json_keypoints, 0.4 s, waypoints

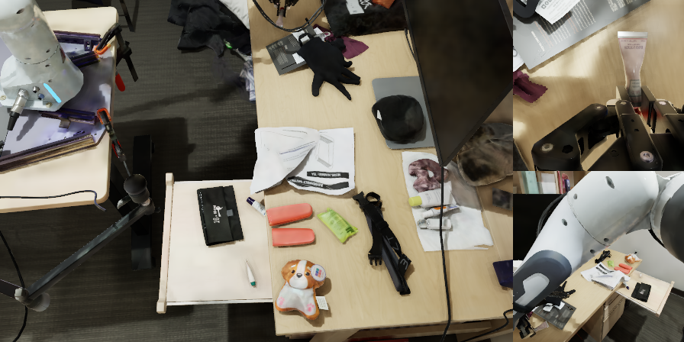R 658 247 52, -7 -21 -98, -95 30 0, 16. Camera 460 -835 1071, 5 46 -89, 99 -11 -1
{"arm": {"points": [666.2, 272.4, 168.9, 675.1, 241.8, 51.8, 640.5, 252.8, 52.0]}}

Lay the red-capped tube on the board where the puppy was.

{"arm": {"points": [624.2, 140.1, 228.2, 627.7, 112.8, 110.9, 608.2, 117.6, 111.0]}}
